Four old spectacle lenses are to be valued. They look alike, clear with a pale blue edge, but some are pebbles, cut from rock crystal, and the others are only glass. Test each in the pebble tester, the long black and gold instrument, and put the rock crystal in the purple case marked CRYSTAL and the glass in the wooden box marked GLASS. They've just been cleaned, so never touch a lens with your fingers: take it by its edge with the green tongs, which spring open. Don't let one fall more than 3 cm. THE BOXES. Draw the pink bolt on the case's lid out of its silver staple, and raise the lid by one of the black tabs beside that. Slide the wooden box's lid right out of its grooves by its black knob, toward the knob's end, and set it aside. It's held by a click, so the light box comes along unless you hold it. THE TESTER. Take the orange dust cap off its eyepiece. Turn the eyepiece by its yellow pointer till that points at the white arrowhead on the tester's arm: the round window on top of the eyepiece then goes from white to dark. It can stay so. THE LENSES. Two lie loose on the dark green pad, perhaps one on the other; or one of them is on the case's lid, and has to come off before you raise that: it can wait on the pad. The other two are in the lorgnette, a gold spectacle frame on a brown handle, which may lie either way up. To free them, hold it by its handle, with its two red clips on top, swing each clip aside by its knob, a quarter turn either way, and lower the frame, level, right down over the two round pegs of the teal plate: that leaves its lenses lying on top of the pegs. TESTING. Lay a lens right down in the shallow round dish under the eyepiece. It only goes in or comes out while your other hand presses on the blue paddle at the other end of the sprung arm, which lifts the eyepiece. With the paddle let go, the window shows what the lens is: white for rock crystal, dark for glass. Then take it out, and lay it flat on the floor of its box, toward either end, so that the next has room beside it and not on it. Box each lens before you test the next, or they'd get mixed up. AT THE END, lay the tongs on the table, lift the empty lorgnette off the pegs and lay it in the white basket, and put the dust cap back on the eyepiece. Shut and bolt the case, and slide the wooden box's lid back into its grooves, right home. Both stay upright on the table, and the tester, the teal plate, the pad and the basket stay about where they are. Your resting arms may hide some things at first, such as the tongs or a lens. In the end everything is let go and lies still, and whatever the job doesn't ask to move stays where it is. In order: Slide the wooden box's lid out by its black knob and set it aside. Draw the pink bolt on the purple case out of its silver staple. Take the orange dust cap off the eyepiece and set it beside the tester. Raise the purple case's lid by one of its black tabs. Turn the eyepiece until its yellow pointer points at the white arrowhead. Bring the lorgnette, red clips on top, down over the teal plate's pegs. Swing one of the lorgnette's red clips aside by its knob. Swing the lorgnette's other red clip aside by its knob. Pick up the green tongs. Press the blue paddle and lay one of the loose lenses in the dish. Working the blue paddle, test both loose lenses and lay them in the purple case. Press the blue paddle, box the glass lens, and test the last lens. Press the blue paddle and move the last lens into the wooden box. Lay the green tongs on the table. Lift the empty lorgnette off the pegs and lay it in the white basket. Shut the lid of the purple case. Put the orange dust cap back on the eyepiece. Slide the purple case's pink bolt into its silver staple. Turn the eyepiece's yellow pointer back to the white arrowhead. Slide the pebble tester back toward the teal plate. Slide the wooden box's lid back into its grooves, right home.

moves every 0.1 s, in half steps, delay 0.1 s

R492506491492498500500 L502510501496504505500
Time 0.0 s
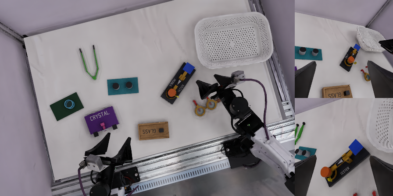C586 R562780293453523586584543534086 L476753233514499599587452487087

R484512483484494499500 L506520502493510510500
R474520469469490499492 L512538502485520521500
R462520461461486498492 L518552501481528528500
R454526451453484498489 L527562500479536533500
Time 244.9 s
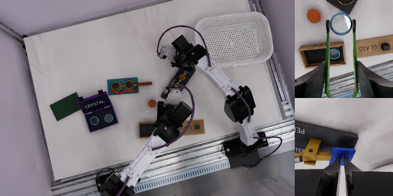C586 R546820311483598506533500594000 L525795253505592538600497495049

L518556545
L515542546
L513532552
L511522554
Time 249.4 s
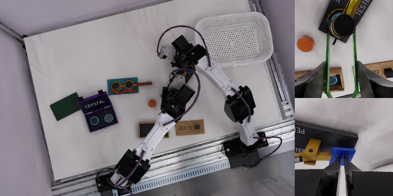C586 R546820311483598506533500594000 L530809268503594534600499493049

hold
L498500501500498500507
hold
hold
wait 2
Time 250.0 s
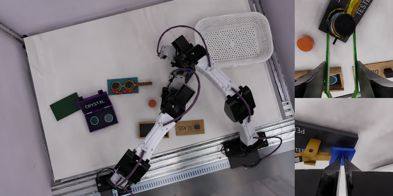C586 R546820311483598506533500594000 L530810268503594534600499494050

hold
hold
hold
hold
L500500500500500500508
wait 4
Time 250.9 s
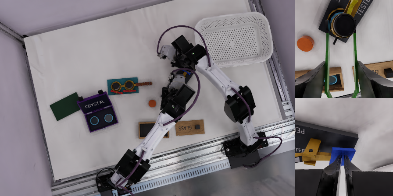C586 R546820311483598506533500594000 L529810268503594534600499494051

hold
R500490500 L500500500500500500509
R501478498
R501478498
R497472497
R494468498
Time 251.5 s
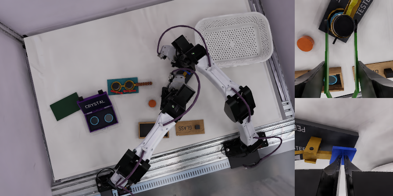C586 R546819311484599506533500594000 L529810268503594534600499494052

R492464498
R490468499
R487466502
R486464504505498506500
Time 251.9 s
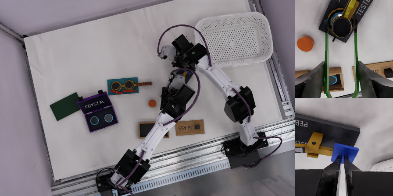C586 R547817310486599504533501594000 L529810268503594534600499494052

R484462504505498506500
R484464505505498506500
R484470505506498506500
R483476507506498506500
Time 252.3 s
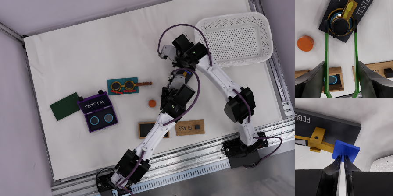C586 R547815309487599503533502594000 L529810268503594534600499494052

R483480509506500508500
R481480509506500508500
R481480509506498508500
R481482509506498508500
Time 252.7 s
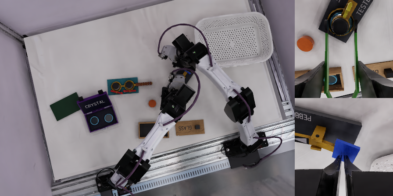C586 R548814309487599503533502594000 L529810268503594534600499494052

R483484509506500506500
R488488507505500506500
R492492506
R493494504
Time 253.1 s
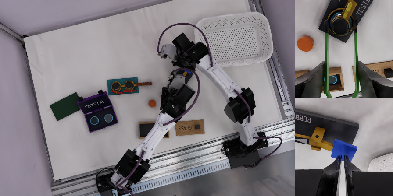C586 R547813310485599504533501594000 L529810268503594534600499494052

R494494505
R494494505
R495496503
R498496501
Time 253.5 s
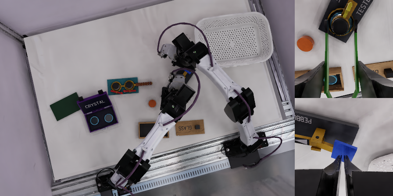C586 R546813310484599505533501594000 L529810268503594534600499494052

R498496501
hold
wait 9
R502510499 L500500500500500500490
R502520501
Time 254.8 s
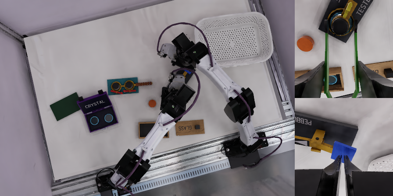C586 R546813310484599505533500594000 L529810268503594534600499494052

R505532504
R510544503 L500500500500500500491
R510546501 L500500500500500500491
R506548500 L500500500500500500491
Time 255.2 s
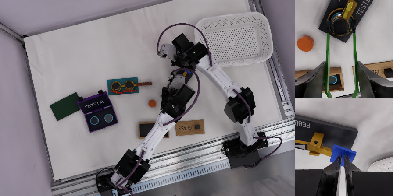C586 R545815311483598506533500594000 L529810268503594534600499494050

R505544497
R505542497
R507538498 L500490500502500499490
R507534498 L501478502506500495490
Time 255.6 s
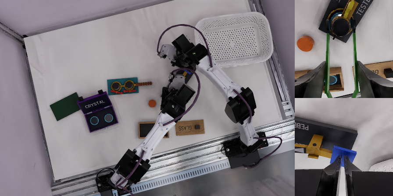C586 R545816311482598507533499594000 L529810268503594534600499494049

R507534498 L501478502506500495490
R507532498 L499480502505500497490
R506526495 L500474481505500497490
R507522496 L498470464505500497490
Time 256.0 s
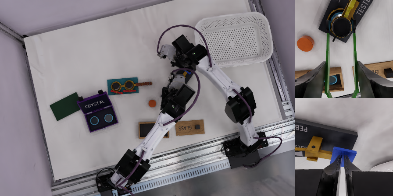C586 R545818311482598507533499594000 L529810268503594534600499494049

R507520496 L497464443
R506518495 L496460425
R506516495 L486458414
R506514495 L476458415504498495490
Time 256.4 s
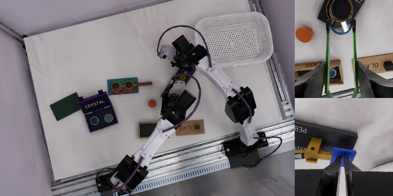C586 R545818311482598507533499594000 L530806259503594535600499493049

R506514495 L454462417504494495490
R506512495 L441466419506492495490
R506510495 L443474432506492495490
R506508495 L441484432506494495490
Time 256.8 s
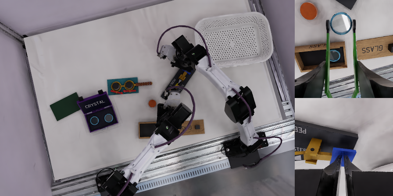C586 R545819311482598507533499594000 L523801248504593536600497496049

R506506495 L442494430506494495490
R506506495 L443502432503494497490
R505496497 L445508435506494495490
R505486497 L449512441506494495490
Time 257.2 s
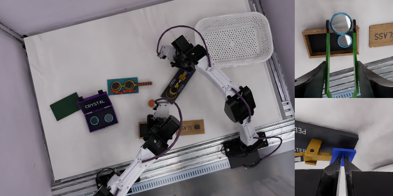C586 R545820311482598506533500595000 L514800238504593538600496499049

R507480498 L448522438506494495490
R503472497 L457522449506494495490
R501468496 L468522461506496495490
R499466496 L477524472506496495490
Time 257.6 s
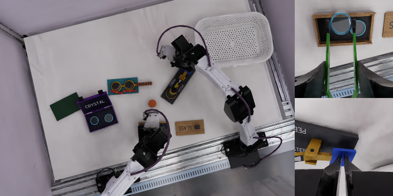C586 R545819311483598506532500595000 L507803230504592538600495502049

R499466496 L484524478506498495490
R497468495 L487520481506498495490
R497470495 L491514489506498495490
R497468495 L494512492505498497490
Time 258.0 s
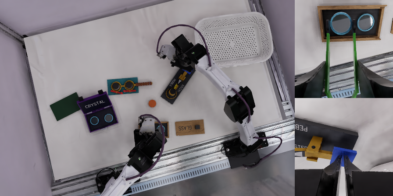C586 R545817311483598506532500595000 L503806226504592539600494504049

R497466495 L494514492
R497464495 L491518489
R497462495 L490518486505500497490
R497464497 L491514489505500497490
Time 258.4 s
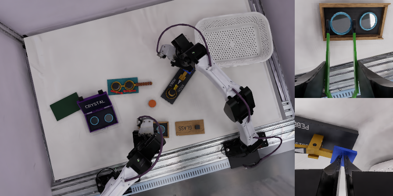C586 R545816311483599505532501595000 L502807224504592539600494505049

R497468497 L496510493505500497490
R496470499 L499508498
R496472499 L501510498
R496472499 L499510498
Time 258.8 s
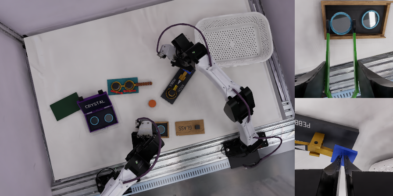C586 R545815310484599504532501595000 L502807224504592540600493505049

R496474499 L499510498
R496476501 L499506498
R496480501
R494484505
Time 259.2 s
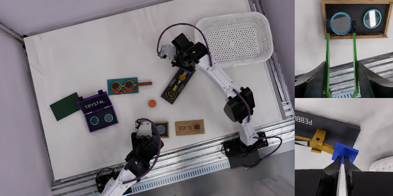C586 R546814309485599503532502595000 L501808223505591541600493505049

R494486506506502502500
R496486507505502504500
R498490508
R498492506
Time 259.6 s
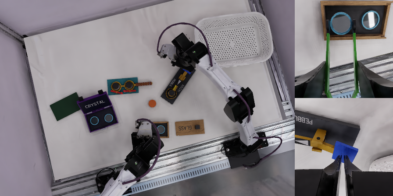C586 R546813310484599504533502594000 L502808224505591542600492504049

R499492504
R497492503
R497492503
R499492504
R499492504
R499492502
R500494500
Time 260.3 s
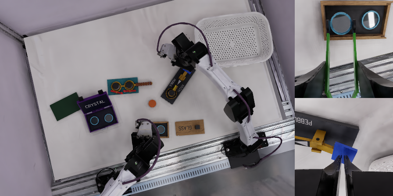C586 R546813310484599504533501594000 L502808224505591542600492504049

R500494500
hold
hold
R501504496
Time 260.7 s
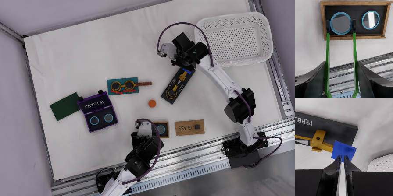C586 R545812311483598506533500594000 L502808224505591542600492504049

R501506496
R503506497
R502504499 L500508500498500501490
L502516501494500505490
L503522503494500506490
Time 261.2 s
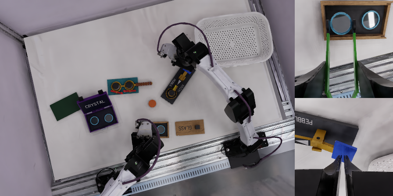C586 R545812310483598505533501594000 L501808223505591541600493504049

L505526506491500508490
L505520506494500505490
L506516508
L506514508498500501490
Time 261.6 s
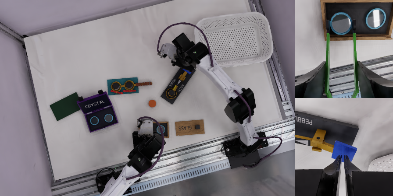C586 R545812310483598505533501594000 L501812223501593537600497504049

L506516508
L506520506494500505490
L506520508494500505490
L505516506
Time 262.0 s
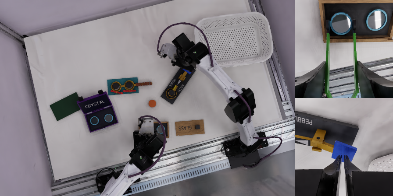C586 R545812310483598505533501594000 L502814224499594535600499504049

L505508506
L505502506
L505500506
L505500506
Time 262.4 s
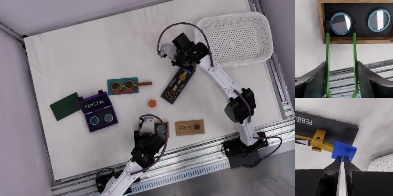C586 R545812310483598505533501594000 L502815224499594534600500504049

L503500505
R501504498 L503500505
R501504498 L503500505
R501504498
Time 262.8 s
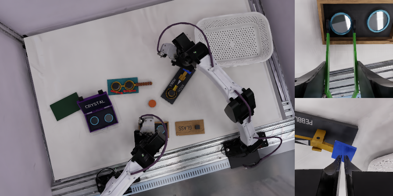C586 R545812310483598506533501594000 L502815224499594534600500504049

R501504498
R501504498
L502496501
R502504499
R502504499
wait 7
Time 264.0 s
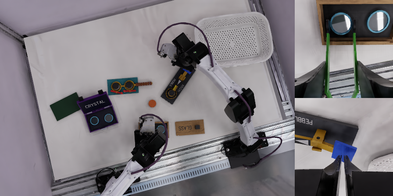C586 R545812310483598505533501594000 L502816224499594534600500504049

hold
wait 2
R479486494503494505514 L502498501500500500507
R458474487505488512508
R436464478507482519513
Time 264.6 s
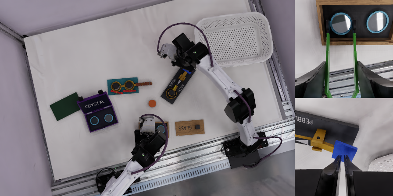C586 R545812310483599505533501594005 L503815224499594534600500504050

R415454472509476526505
R406446473510474530506
R399444475510472535510
R394442478512472537509
